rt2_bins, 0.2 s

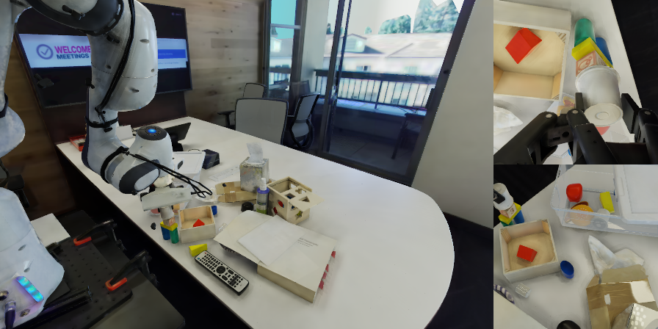R 389 72 152, 18 34 -92, -88 47 0, 41. Camera 35 -595 647, 70 58 -43, 64 -77 -1

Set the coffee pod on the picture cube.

0 128 128 128 128 128 128 254
